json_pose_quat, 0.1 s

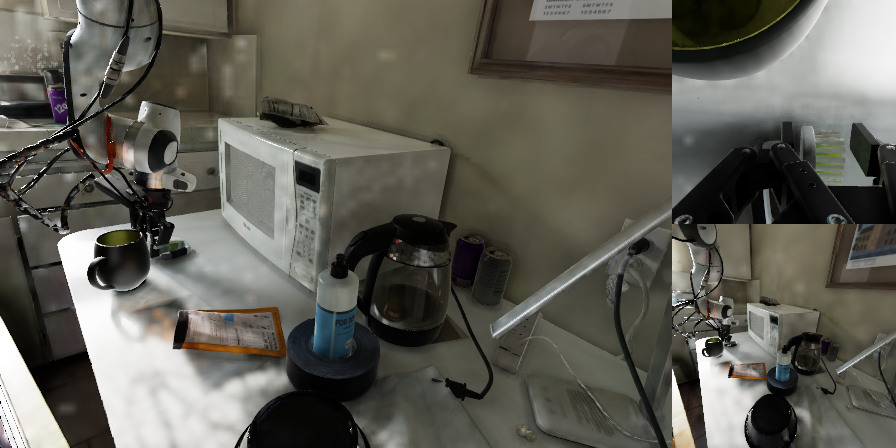R 402 371 28, -13 10 -99, -16 98 12, 47. Camera 68 -510 473, 70 60 -38, 67 -73 8
{"arm": {"position": [0.402, 0.371, 0.028], "rotation": [0.062, 0.083, -0.993, -0.058], "gripper": 0.047}}

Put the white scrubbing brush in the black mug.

{"arm": {"position": [0.406, 0.370, 0.025], "rotation": [0.046, 0.075, -0.995, -0.054], "gripper": 0.046}}
